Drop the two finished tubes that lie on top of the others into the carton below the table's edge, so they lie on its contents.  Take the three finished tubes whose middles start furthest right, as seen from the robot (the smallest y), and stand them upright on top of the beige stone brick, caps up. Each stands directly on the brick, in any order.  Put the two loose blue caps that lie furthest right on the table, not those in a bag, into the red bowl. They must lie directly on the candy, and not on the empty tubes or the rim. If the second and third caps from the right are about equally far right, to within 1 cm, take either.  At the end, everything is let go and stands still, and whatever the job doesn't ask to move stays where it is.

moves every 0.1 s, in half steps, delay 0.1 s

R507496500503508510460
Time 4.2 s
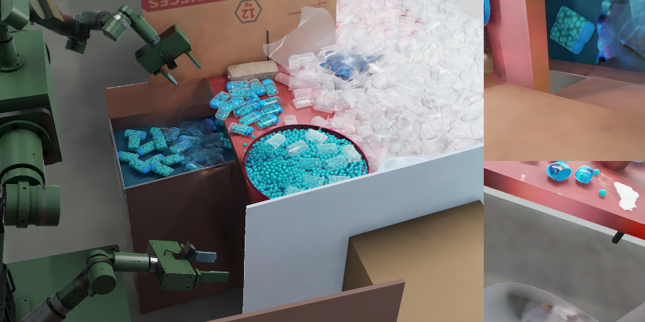C542 R490849541591535524535471411086e366864482 L460852737554583512419555482086e373834781

R514492498505516516460
R519484502507518518470
R520488500507518520488
R520486500506520522494
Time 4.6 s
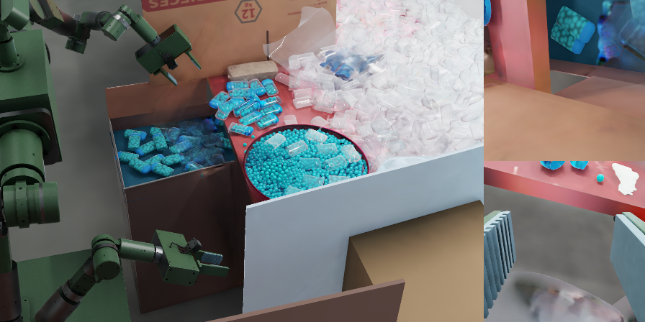C542 R492848541587546516529478407045e379871494 L460851737554583512419555482086e373834781

R520484500507520520500
R522482501507520520500
R519486502507520520500
R513488500504512511500
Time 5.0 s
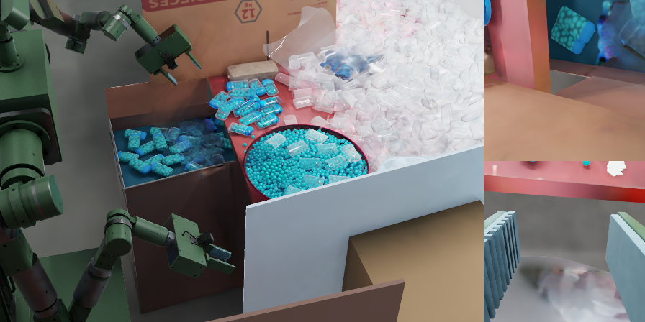C542 R496845541581559506517486403042e403876513 L460851737554583512419555482086e373834781

R506494499
hold
hold
R510504497500502503500e509498504
R531512498504508508500e530494517
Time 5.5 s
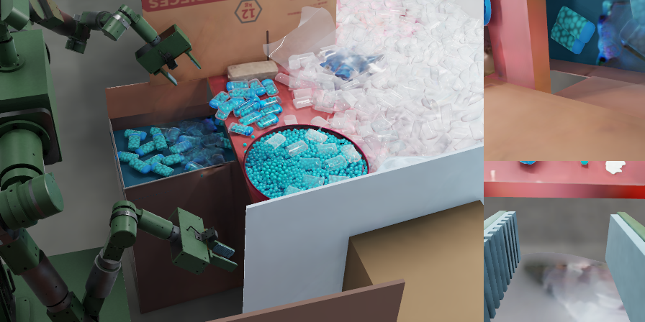C542 R498845542579561505515488402042e412875519 L460851737554583512419555482086e373834781

R559522502509514514500e552488534
R581528509511520518500e572480547
R594528518512522521500e586470555
R596528529511522526500e594460561
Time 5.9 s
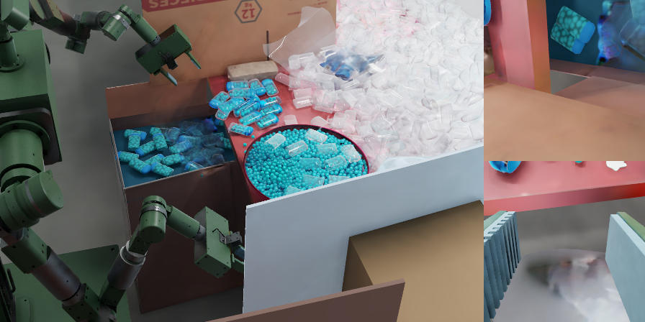C542 R511850542571570500504496400042e423871526 L460851737554583512419555482086e373834781

R591522536510522527500e596450565
R583510543506520525500e592442564
R570500543503516522500e582440557
R555492539501514518500e568444549
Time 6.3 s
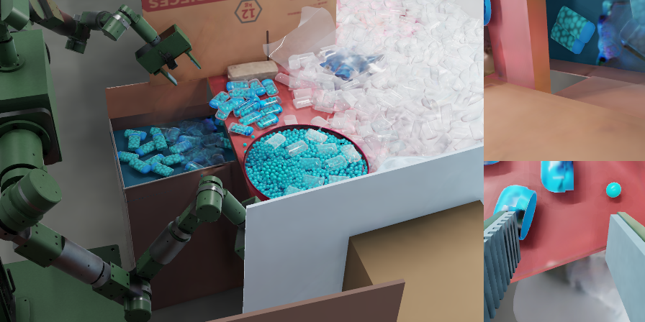C542 R530855550556583495489501401042e441862539 L460851737554583512419555482086e373834781

R540490530499510514500e551454539
R523492520498506509500e530472523
R508496506e510490507
hold
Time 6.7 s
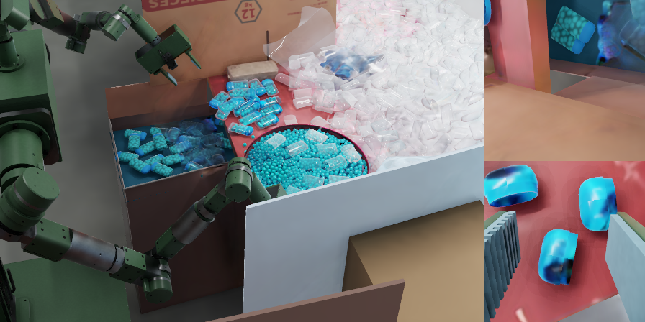C542 R537853555548587491482500402042e451853546 L460851737554583512419555482086e373834781

hold
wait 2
L508492493497494498500e514506491
L524472475486480495500e550522463
L541444453477468490500e595534431
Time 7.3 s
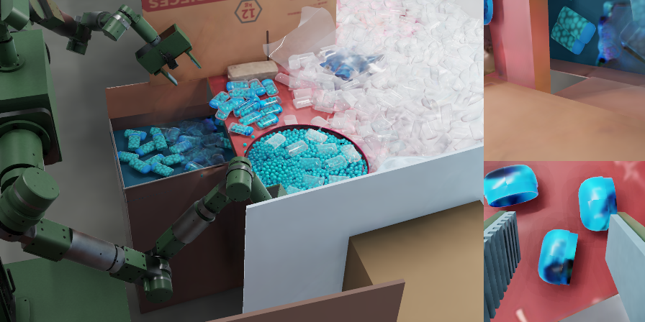C542 R537853555548587491482500402042e451853546 L461850735554583512420555477086e377835778

L548426433470462487500e623530407
L544418425468462489500e625516397
L532422431474470491500e613502403
L519446452483482492500e571494436
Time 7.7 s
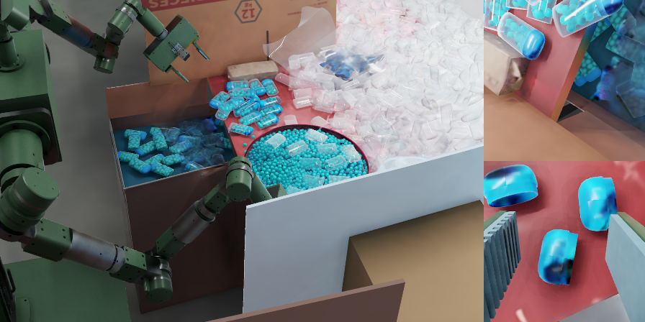C542 R537853555548587491482500402042e451853546 L469836722557582510435552445086e398840761

L507478480492494497500e528496473
L504496495
hold
hold
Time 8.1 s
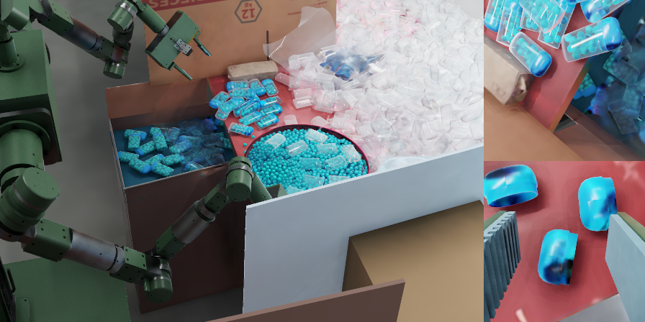C542 R537853555548587491482500402042e451853546 L471831718558581509439551439086e406840753

hold
L510494500497496498500e506502489
L539482505489484492500e516510465
L573472510478470486500e531520433
L594470515466458485500e540526400
L598478523460450487500e545524374
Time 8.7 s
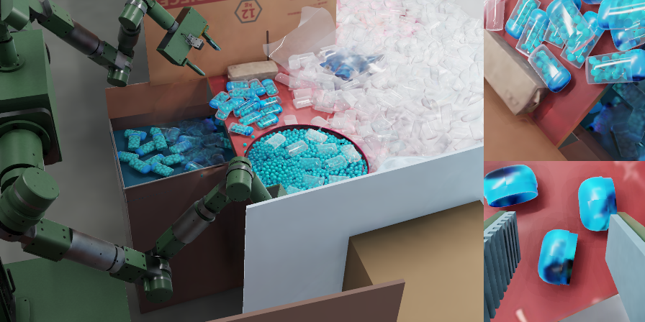C542 R537853555548587491482500402042e451853546 L482827721562578510454547424086e410843743

L592502527458446493500e543518357
L574532521458448503500e536510349
L554562508459452511500e528500346
L536582489464460518500e518492356
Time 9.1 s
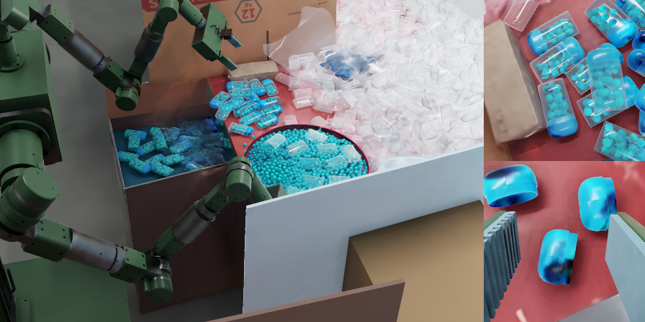C542 R537853555548587491482500402042e451853546 L499830727560580511490520403086e418846715

L519586472472472521500e511484376
L506574465478482519500e505484404
L502546474488490513500e502488444
L501516488496496505500e500496480
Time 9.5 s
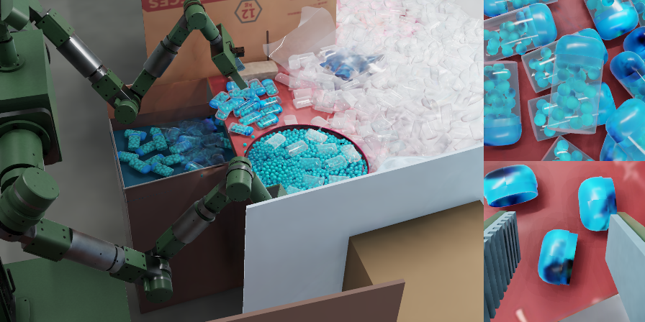C542 R537853555548587491482500402042e451853546 L503846722546588505508501400086e421844692

hold
hold
hold
hold
R498508503504510508500 L499510502499508512460
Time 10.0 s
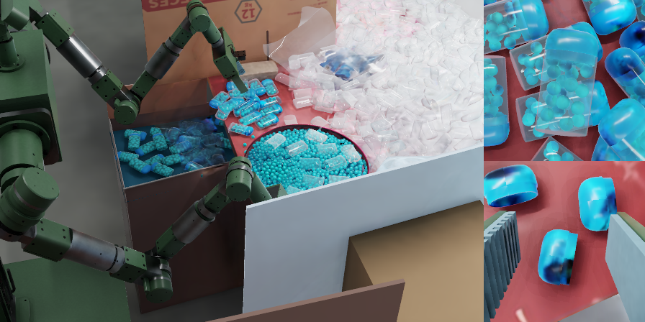C542 R537853555548587491482500402042e452853546 L503847722545589505509501400086e422843690

R494518505505520516500 L499520504499514524460
R492520507506520519500 L501520506499514524476e523480552
R495520506505518516500 L501520506499514522494e517484553
R498520503503512510500 L500524507501510516500
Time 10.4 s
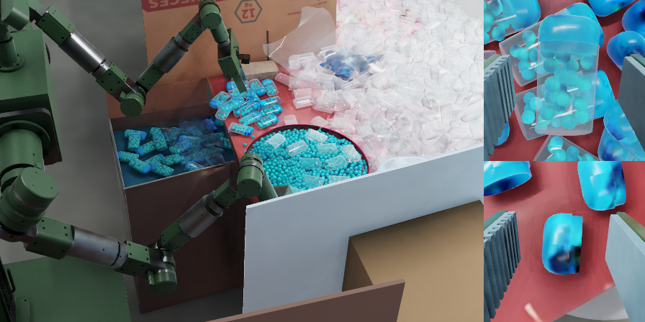C542 R536857556537592488470500405042e453850550 L503851722532595500500500400049e425839696

R499522502502504504500e490500520 L500522503500504507500
R500524500e484506518 L500522503
R499524502 L500524500e488516519
R499518502 L500520500e488516523
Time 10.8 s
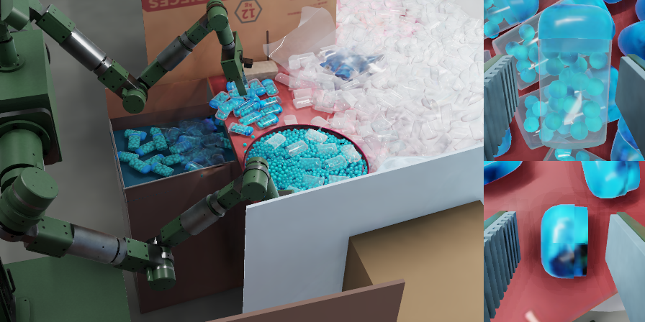C542 R535862557533594488466500406042e452850553 L504856722527596499497500400047e425839700

R500514500 L499516502
R500508500500500500469 L499506502500500500463
R500502500500500500469 L500502500500500500463
R500500500500502500484 L500500500500500500476
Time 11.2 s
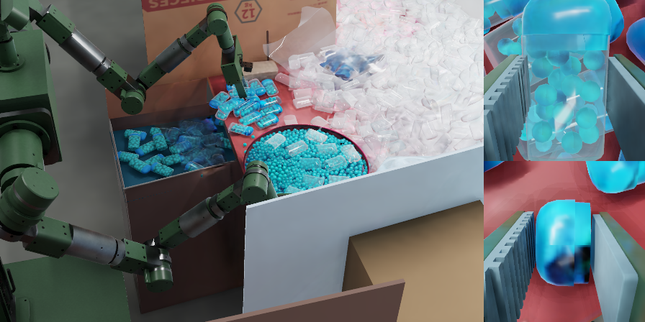C542 R535864557533594488466500406024e451851553 L503858722526596499497500400035e424841702

R500500500500502500490 L500500500500500500476
R500500500500500500490 L500500500500500500477
R500500500500500500490
L500490500
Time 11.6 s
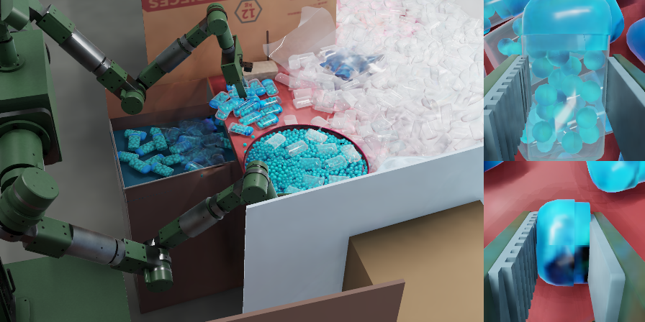C542 R535864557533594488465500406021e451851553 L503858723526596499497500400034e424841702

L500478500
L494476498502500497490
L491476496e495506514
Re496496515 L485478496503500492490e491512516
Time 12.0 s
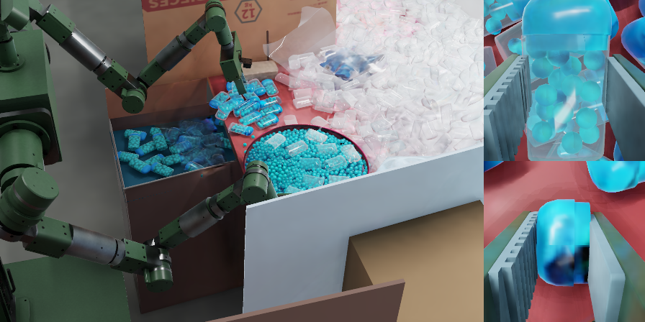C542 R535864557533594488465500406021e451851553 L503854722528596500497501400034e424841702

Re495496516 L482482497504500491490
L481484496504498491490
L481482496504498491490
L479482494504500491490
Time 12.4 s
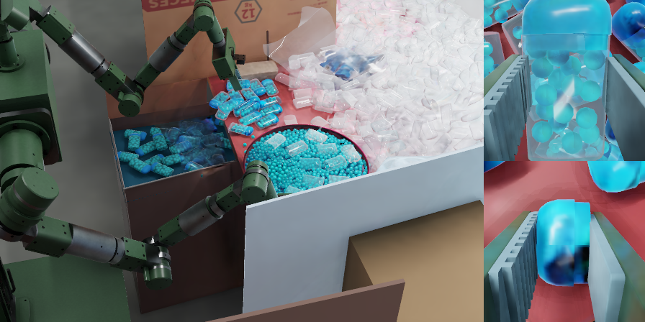C542 R535864557533594488465500406021e450851554 L499850722534594503498504400034e422844703

L479484494504500491490e484516511
L481484496503498492490e485516514
L481484496505498494490
Re496496515 L481482496504498491490
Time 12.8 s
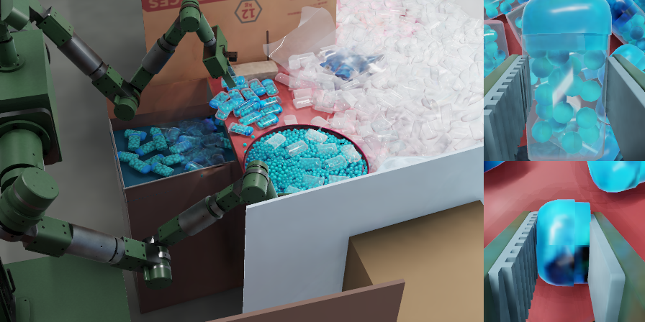C542 R535864557533594488465500406021e450851555 L495846720540592506499507400034e419847704

Re496496515 L482484494504500491490
L488492496
R500490500 L487490498504498495490
R500480500 L482484497503498492490e490510513
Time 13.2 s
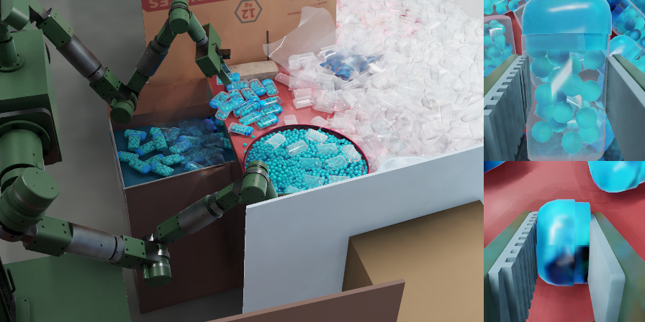C542 R535864557533594488465500406021e450850556 L492843720545589509500510401034e417849704

R501476498500494500490 L481482496503500492490e488512516
R500476497501486498490 L480482497504500491490
R500476497501478496490 L481482496504498491490
R498478496501472496490e499500502 L479484494504498491490
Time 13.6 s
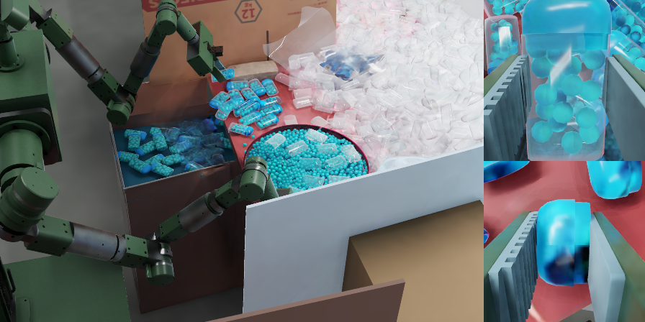C542 R535859557534593491473501404021e452849556 L488839718550586512501513401034e415851705

R499478494501470496490e499500502 L480482493504498491490
R499478494501470496490 L482482494504498491490
R497486498500484497490 L490490497
R500498497
